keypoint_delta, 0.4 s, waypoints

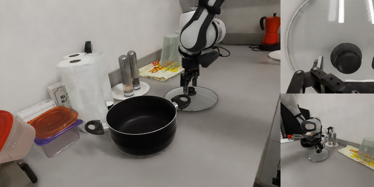R 185 397 785, 0 100 0, -63 0 -78, 83. Camera 442, -5 44 90, 99 12 0

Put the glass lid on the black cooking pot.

R499500501497499496503499503
